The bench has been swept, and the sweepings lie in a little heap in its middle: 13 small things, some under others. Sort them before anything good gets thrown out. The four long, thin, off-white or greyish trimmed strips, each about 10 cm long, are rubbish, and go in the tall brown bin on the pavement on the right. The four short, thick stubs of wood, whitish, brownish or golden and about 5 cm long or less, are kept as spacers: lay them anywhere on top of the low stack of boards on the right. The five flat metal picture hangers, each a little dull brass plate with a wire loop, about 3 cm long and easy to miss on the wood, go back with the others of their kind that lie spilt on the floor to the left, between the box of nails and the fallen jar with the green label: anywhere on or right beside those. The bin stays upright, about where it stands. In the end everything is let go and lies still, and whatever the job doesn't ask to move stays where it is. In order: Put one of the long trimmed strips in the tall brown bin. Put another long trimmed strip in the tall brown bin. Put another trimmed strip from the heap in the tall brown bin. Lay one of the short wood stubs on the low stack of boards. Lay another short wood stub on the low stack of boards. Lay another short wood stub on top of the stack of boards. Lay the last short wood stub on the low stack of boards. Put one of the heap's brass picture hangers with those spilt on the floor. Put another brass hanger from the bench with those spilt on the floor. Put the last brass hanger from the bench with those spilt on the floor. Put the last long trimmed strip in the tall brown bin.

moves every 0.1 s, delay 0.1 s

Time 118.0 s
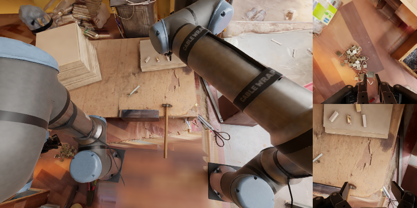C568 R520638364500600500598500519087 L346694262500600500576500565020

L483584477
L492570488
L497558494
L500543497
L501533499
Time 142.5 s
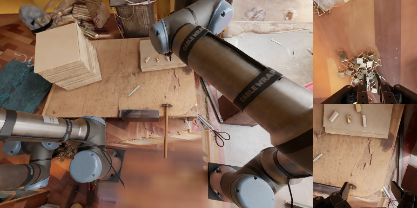C568 R520638364500600500598500519087 L336722260500600500546500589021

L501504501500500500513
L500502501500500500507
hold
hold
hold
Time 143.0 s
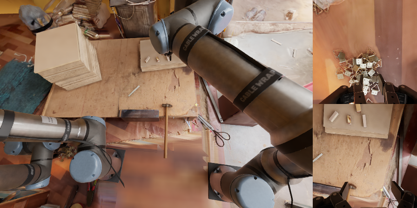C568 R520638364500600500598500519087 L336723260500600500546500589035

hold
L501489500
L501477499
R492506498500503500500 L501453499500502500504
R483511497500506500500 L500433499500505500500
R465523494500513500488 L501412501500509500510
R450534491500518500488 L502398502500511500510
R435545488500524500479 L509390510500513500512
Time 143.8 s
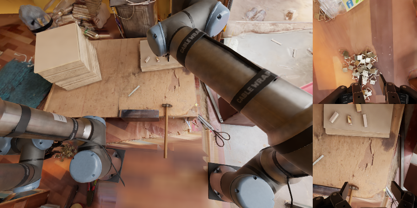C568 R517640363500600500599500515087 L336709260500600501549499587039

R423553486500528500479 L516386517500514500512
R416559484500530500475 L526388529500514500512
R411562483500532500481 L534392539500514501512
R409563482500533500476 L543400550500514501512
R408564482500533500480 L550408558500514501511
